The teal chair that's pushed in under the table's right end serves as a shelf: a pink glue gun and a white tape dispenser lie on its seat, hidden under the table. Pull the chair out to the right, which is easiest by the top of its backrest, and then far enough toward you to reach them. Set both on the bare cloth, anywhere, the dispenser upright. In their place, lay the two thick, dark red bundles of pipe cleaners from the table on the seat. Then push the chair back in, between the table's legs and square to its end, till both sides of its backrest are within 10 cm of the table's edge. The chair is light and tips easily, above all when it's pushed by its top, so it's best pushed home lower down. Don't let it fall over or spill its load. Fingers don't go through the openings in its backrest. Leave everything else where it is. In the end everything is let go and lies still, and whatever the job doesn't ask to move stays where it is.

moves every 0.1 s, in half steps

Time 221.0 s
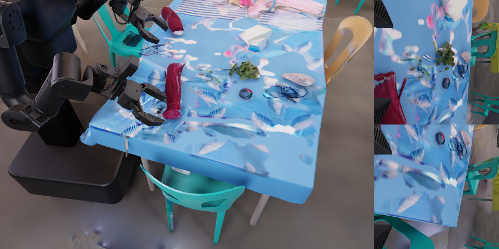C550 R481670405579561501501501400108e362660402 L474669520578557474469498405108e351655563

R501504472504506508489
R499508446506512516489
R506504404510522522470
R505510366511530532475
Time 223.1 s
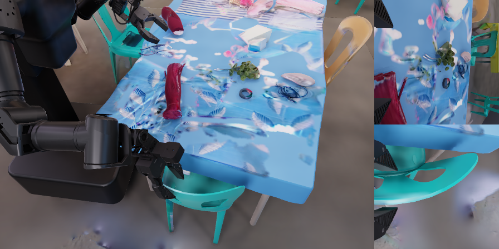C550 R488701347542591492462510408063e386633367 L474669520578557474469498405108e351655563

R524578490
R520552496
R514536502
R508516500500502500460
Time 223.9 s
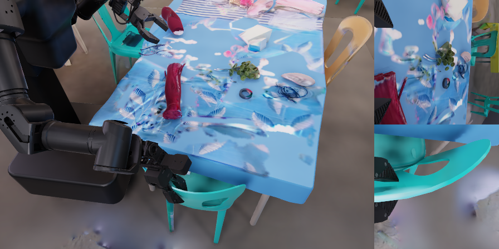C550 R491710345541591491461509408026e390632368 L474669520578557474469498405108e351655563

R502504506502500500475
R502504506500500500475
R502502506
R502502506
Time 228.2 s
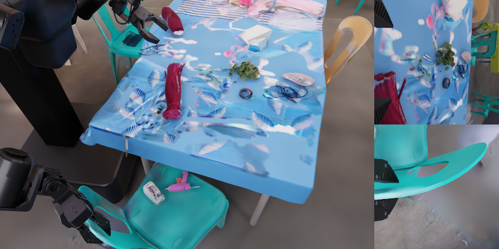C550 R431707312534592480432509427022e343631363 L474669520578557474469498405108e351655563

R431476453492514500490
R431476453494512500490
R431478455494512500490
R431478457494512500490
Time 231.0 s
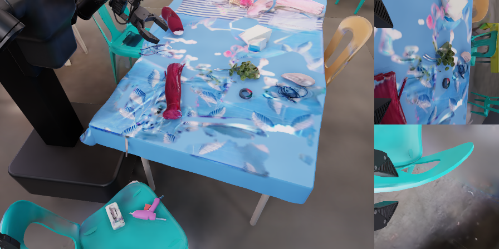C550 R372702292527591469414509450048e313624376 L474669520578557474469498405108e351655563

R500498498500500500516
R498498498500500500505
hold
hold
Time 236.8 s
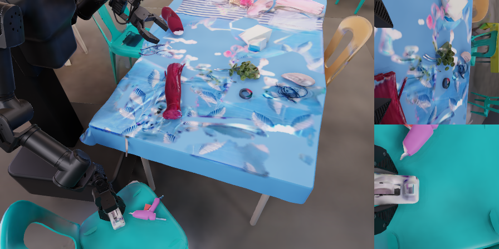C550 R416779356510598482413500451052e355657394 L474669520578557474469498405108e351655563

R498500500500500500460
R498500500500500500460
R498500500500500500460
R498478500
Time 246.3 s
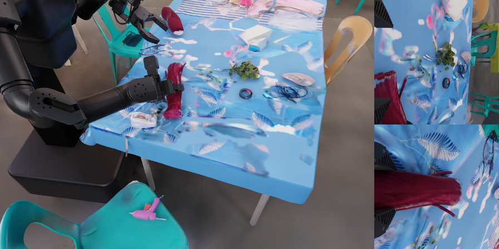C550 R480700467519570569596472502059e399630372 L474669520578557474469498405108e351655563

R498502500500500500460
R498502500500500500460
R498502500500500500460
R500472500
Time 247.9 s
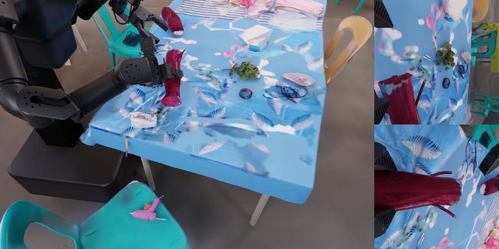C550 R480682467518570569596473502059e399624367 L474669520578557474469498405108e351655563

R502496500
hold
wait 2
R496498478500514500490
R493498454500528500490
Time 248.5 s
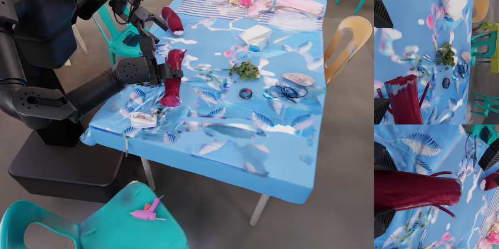C550 R480680464524570567596472495059e396623365 L474669520578557474469498405108e351655563

R482504422500544502490
R474506403500554502490
R470506393498558502490
R468504393498560502490
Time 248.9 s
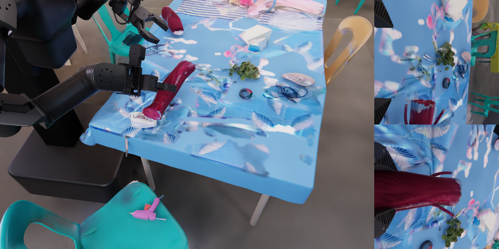C550 R477680444549570552586472457059e381618356 L474669520578557474469498405108e351655563

R468504393500560502490
R468504391500560502490
R470506389500560502490
R470506391500560502490e450478487
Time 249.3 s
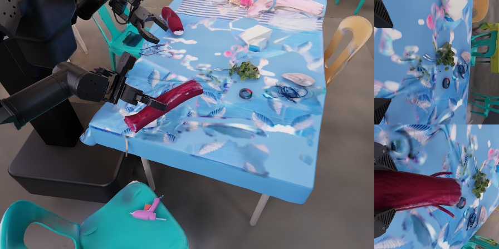C550 R473680421567570525558472423059e369612350 L474669520578557474469498405108e351655563

R470506391500560502490e458482491
R470506393500560502490
R470506391500560502490
R470506393500560502490
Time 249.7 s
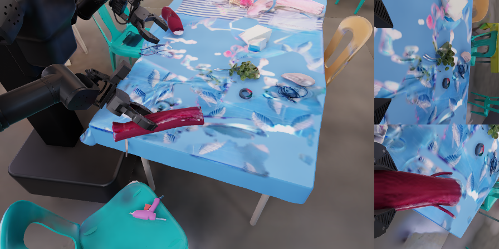C550 R467679398571570494518473405059e363608349 L474669520578557474469498405108e351655563

R472506391500562502490
R472506389500562502490
R470512389500562502490
R466520387500562502490
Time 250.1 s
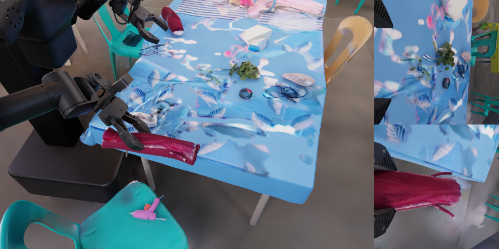C550 R462680375561570463474473407059e361608349 L474669520578557474469498405108e351655563

R458540389500560502490
R450556389500558502490
R442582405500546502490
R438598419500536502490e470548519
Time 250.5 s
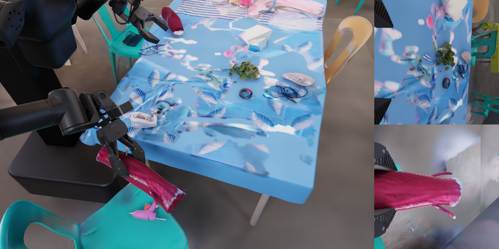C550 R455689356546570444444474421059e359612350 L474669520578557474469498405108e351655563

R429616439500526504490e463554525
R429622451500518504490
R429626459500512504490
R427626460500512504490
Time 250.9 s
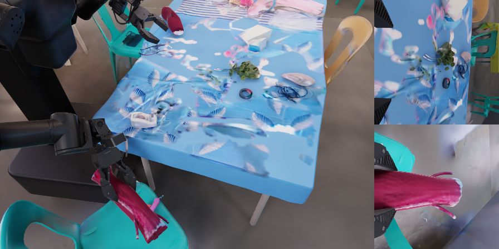C550 R442714344537570439433474430059e352624356 L474669520578557474469498405108e351655563

R427626460500512504490
R429626461500512504490
R429626461500512504490e475566555
R429622463500512502490e481566562
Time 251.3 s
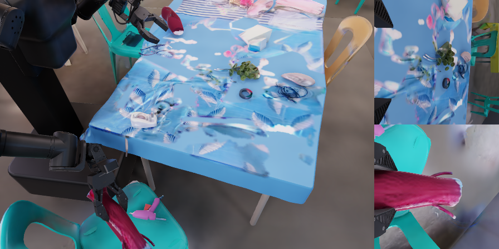C550 R430739336532570436428474435059e349636366 L474669520578557474469498405108e351655563

R429620461500512502490
R433618461498512504490
R457610475498508502490
R474604487
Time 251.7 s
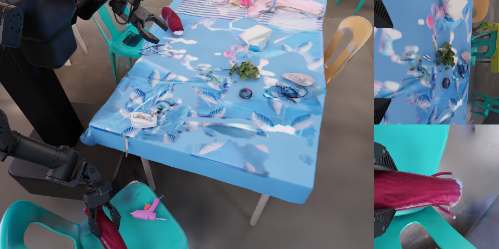C550 R419760330528570435425473440059e350647377 L474669520578557474469498405108e351655563

R488584496
R496566498
R502546498
R500534500
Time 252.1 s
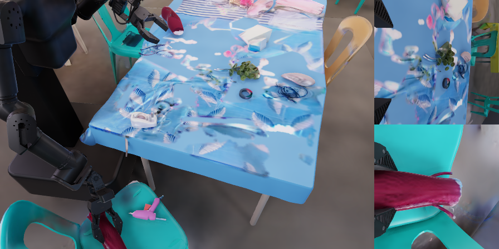C550 R418775329527570434425473440058e363656391 L474669520578557474469498405108e351655563

R498516498500502502533
R498504500500502502533
R498502500500500500529
R498502500498500500513
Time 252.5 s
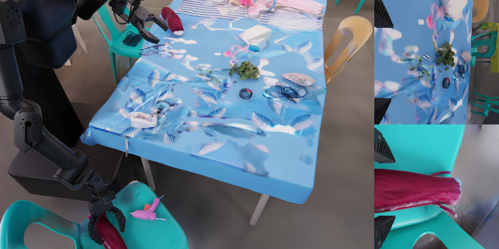C550 R418776329527570434424473441089e366657394 L474669520578557474469498405108e351655563

hold
hold
hold
hold
hold
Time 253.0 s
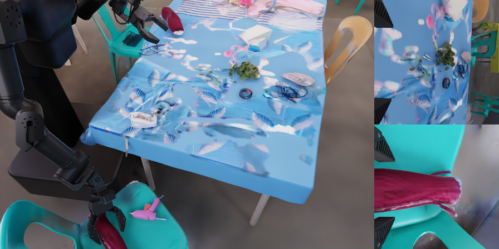C550 R418776329526570434424473441090e366657394 L474669520578557474469498405108e351655563

hold
hold
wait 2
R500472500
R500446500
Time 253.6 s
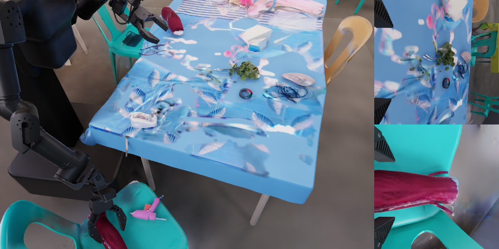C550 R419772329526570433424473441090e362655389 L474669520578557474469498405108e351655563

R502418508506490504500
R508400524512482506500
R529424543520464508492
R539464563528452515492
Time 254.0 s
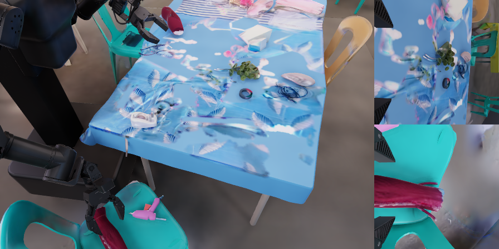C550 R423758336533578447437476426087e349641370 L474669520578557474469498405108e351655563

R541486569530450517488
R545490565528450517492
R545494563528452517491
R549492559528456513494e532478479
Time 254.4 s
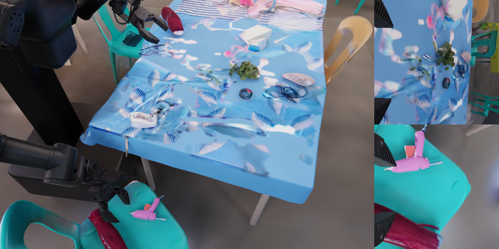C550 R430757349536590475467487407077e353632361 L474669520578557474469498405108e351655563

R541492547522464510493e530490489
R535492535516472508495
R526492521510480506500
R516496512506486504500
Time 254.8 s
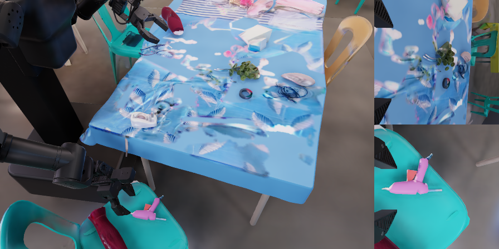C550 R437756359533594496490499401070e359630359 L474669520578557474469498405108e351655563

R506498504504494502500
hold
hold
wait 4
R504528498
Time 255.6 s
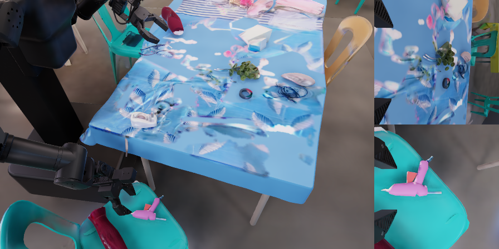C550 R438757358532595497491500400070e360631360 L474669520578557474469498405108e351655563

R508556498
R510580504
R514590502500504500500
R514580500
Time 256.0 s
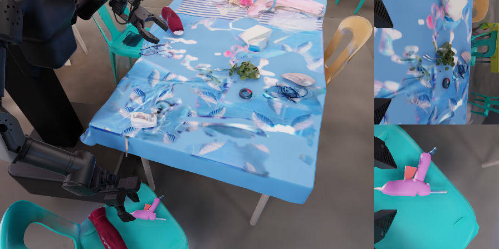C550 R440772358532595497490501400070e367641369 L474669520578557474469498405108e351655563

R512564502
R512546498
R508536500
R508518500500500500460
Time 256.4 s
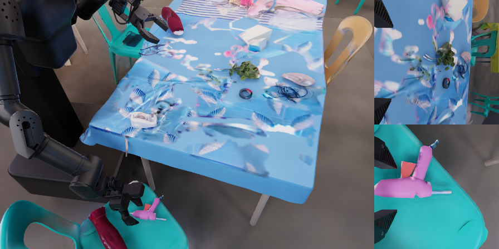C550 R441781358532595497490501401066e374648378 L474669520578557474469498405108e351655563

R504506502500500500460
R504500500498500498460
R500500502498500498460
R498502504500500500466
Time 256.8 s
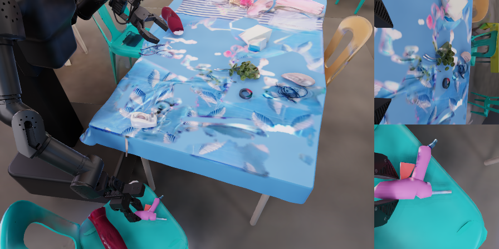C550 R442782358533594496489500401035e375648379 L474669520578557474469498405108e351655563

R500502502500500500466
R500500500500500500466
R498478502
R498456502
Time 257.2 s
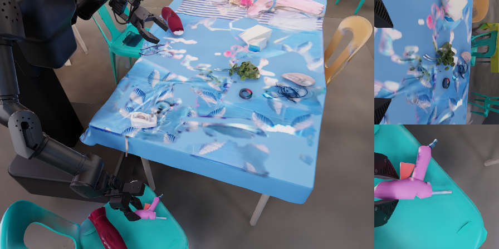C550 R441779358532595497489500401035e373646376 L474669520578557474469498405108e351655563

R502440498
R502434498
R502448500
R500466500
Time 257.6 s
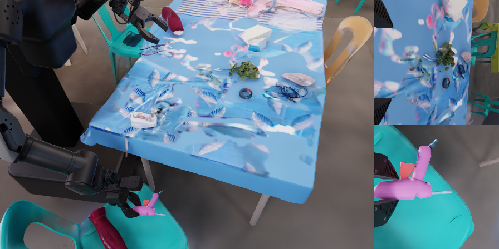C550 R442769358532595496489500401035e367640368 L474669520578557474469498405108e351655563

R498486504
R500494500
hold
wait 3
R506472496500498500490
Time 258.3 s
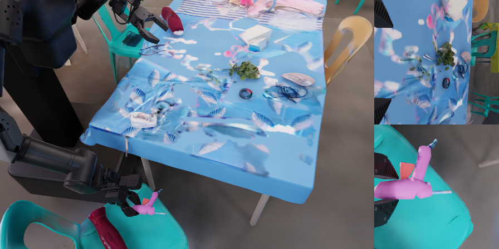C550 R441766358532595497490500401035e365638366 L474669520578557474469498405108e351655563

R510446492
R522406484500494498490
R524382484500490498490
R530368479500490498490
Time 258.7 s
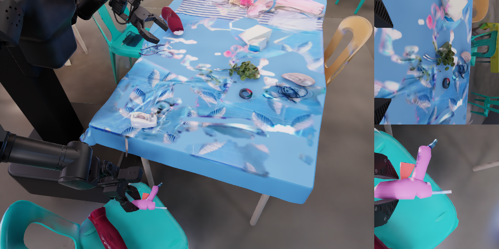C550 R445747356532595499494501400035e363626357 L474669520578557474469498405108e351655563

R530366481500492498490
R530366481498492498490
R528366481498490498490
R532366485500490498490
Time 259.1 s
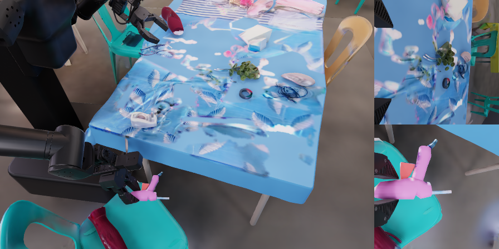C550 R449721353532595501500502400035e362609349 L474669520578557474469498405108e351655563

R540362485500490496490e500426480
R552370509500488496490
R557380531500486496490
R573406568502484496490
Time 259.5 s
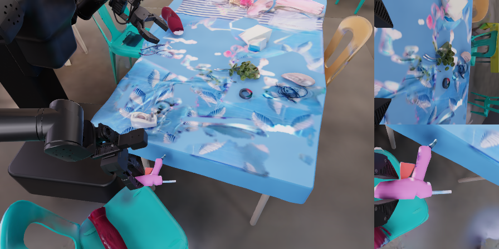C550 R457697356531595504509501400035e365603348 L474669520578557474469498405108e351655563

R586424588502484494490
R592454616504484492490
R590474618504486492490
R579490626504484496490
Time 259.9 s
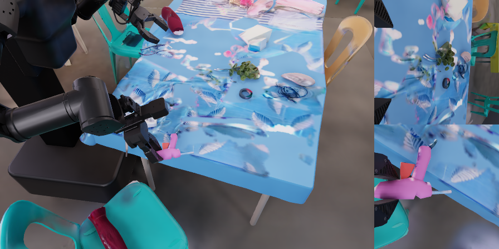C550 R473690377533594508519502402035e380617355 L474669520578557474469498405108e351655563

R577492626504484498490
R577492626504484498490e595520552
R578494622504486496490e591506552
R564514597500488498490
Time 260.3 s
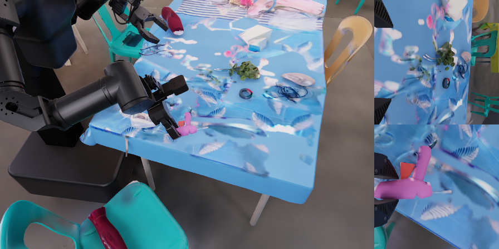C550 R486690398533593513528504404035e396622364 L474669520578557474469498405108e351655563

R550532581500490498490
R525548545502494500490
R508554516e504500504
R500548498e496496494
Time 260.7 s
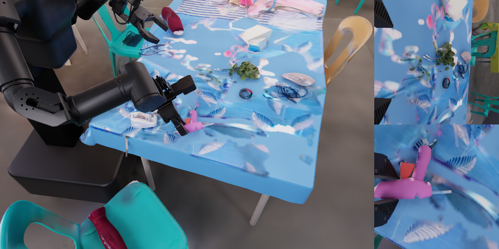C550 R492700409533593516532505406035e402624370 L474669520578557474469498405108e351655563

R498538498
R502516498498500500532
R502504498500500500532
R500502500500500500528
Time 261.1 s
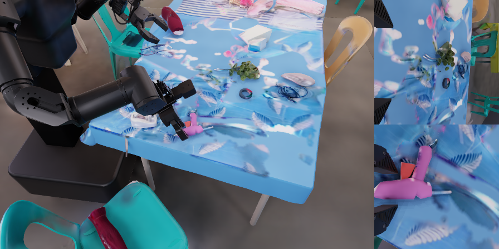C550 R492703409533593515533504406054e402624370 L474669520578557474469498405108e351655563

R500502500500500500513
hold
hold
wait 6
R500480500 L504500518494490502500
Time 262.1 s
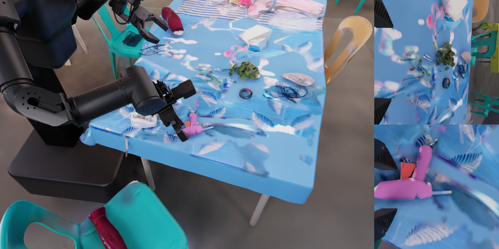C550 R492703409532593515532504406066e402624370 L474669520578557474470498405108e351656561

R500462500 L505500538486478504500
R506436500 L511500568478462508500
R506422500 L512502586472452509500e504522416
R508426500 L518498596470446509500e505508474
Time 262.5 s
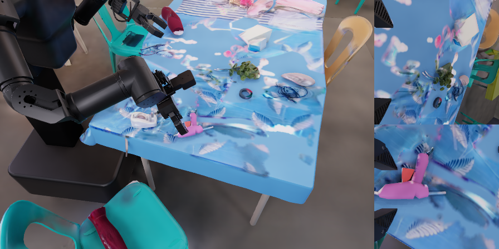C550 R491693409532594515532505406066e403622369 L475669530580558483492482402108e349659548

R506436500e508464484 L516504606470444509500
R504456500e506464482 L514506612470444511500
R504470494 L510510610470446511500e512504506
R500486498 L508506604468446509500e510502510
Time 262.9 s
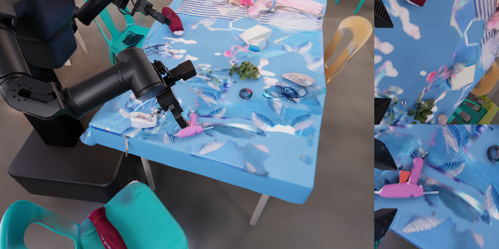C550 R492683408533593516532505405066e405616366 L478669553578563502536459416108e351660548

R500494500 L500512602468446511500
Re500482490 L498510600470448511500
Re500478488 L498508600468448509500e526508509
L494508600468448509500e524506516
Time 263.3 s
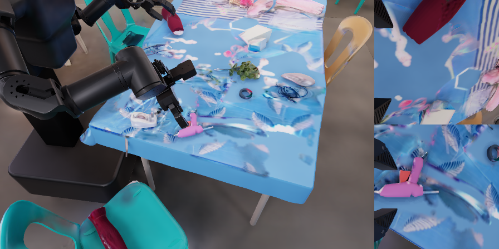C550 R492683408533593515532504405066e405613365 L477672574569571515567447448108e356661548

L488512602470448511500
L488510602470448509500
L488508602468448509500e543506529
L488508598468448509500e543500545
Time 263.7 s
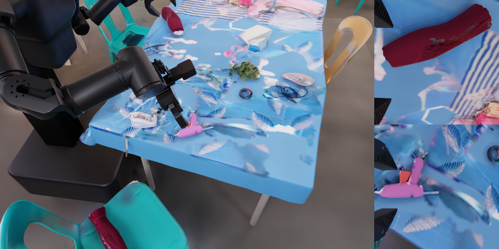C550 R492683409533593515533504406066e405613365 L473674595555581521584446490108e363662553

Re498480490 L488508598470450509500
Re498480490 L492506580474458505500
R500500496 L491508566480466508500
L489514540488480508500e482450598
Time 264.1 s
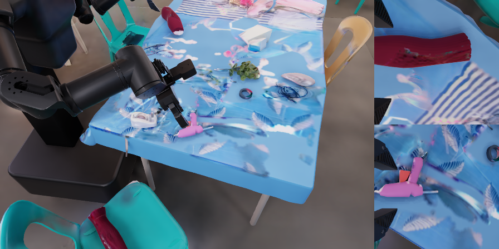C550 R493683408533593515532504405066e405611364 L472674610546587521583450524108e366657570

L491512528494488508500
L496508512496494504500
L498502504
Le496494508
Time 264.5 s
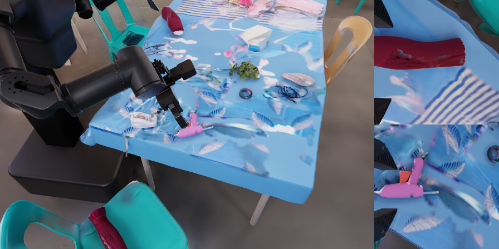C550 R492683409533593515533504406066e405611364 L471676613543588521583453529108e365653576

Le496494508
hold
hold
hold
L502526512
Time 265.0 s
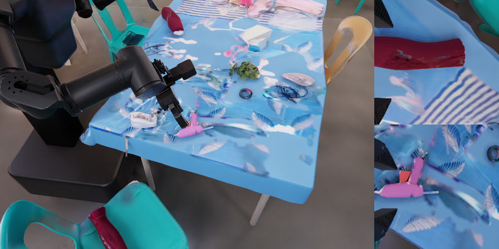C550 R492683409533593515532504406066e405611364 L471676613543588521583452529108e364652577

L503552526
L503582526e484486514
L512596520498500502500e490488516
L508588512
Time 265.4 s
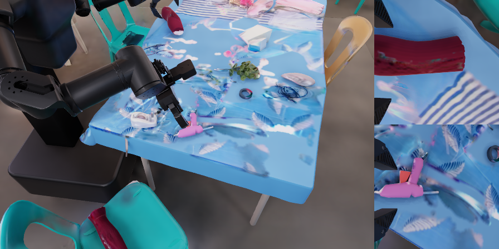C550 R492683409533593515532504406066e405611364 L474691618544587520583452528108e363651578

L506574508
L508550506
L506540504
L504520502500500502460
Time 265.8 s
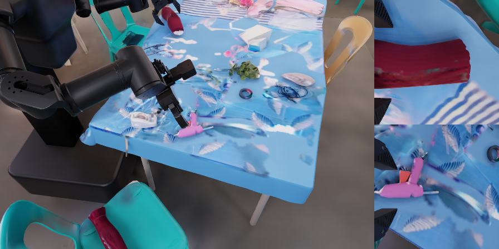C550 R492683409533593515532504406066e405611364 L475701619543588520583453529106e364652577

L500508500500500502460
L500500502500500500460
L500500502500500500460
L498502502500500500460
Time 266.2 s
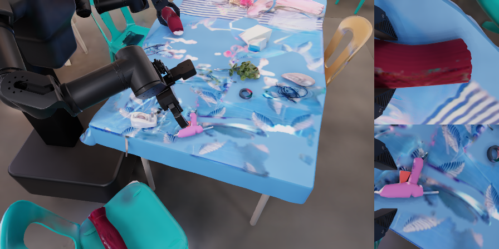C550 R492683409533593515532504406066e405611364 L476701619543588520583453528077e364652577

L498502502500500500460
L498502502500500502460
L498484502
L498464502
